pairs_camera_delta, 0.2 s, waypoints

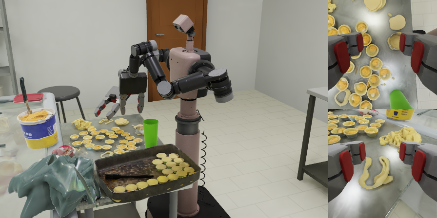R -396 42 2203, -43 67 -60, -88 -17 44, 78. L -187 12 1971, -12 72 68, 97 -7 24, 82. Base. Camera 845, 0 -94 -34

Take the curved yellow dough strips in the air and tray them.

R: grip=-1 | L: position x=+1 y=+0 z=+0 rotation rx=+0.2 ry=-0.3 rz=-0.6 grip=+3 | base forward=+0 left=+0 turn_left=+0.0
